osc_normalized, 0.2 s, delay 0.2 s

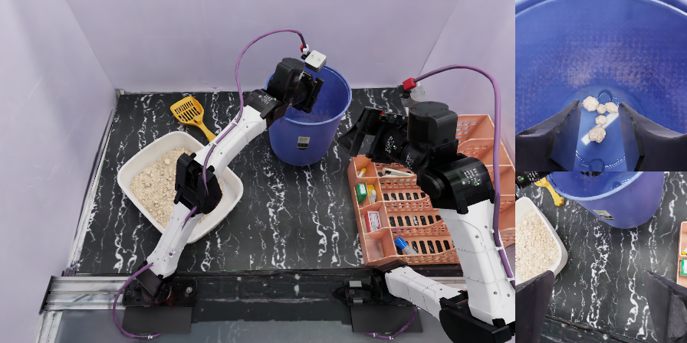R 250 -194 375, 82 31 -48, 13 -92 -38, 86. L 511 -120 241, 69 -59 -41, -64 -76 1, 35. Camera -182 27 972, 51 1 -86, 0 -100 -1

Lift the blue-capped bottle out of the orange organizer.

[-0.053, -0.095, -0.101, -0.165, 0.066, 0.012, -0.88, -0.007, 0.004, 0.172, -0.071, -0.098, 0.003, 0.18]
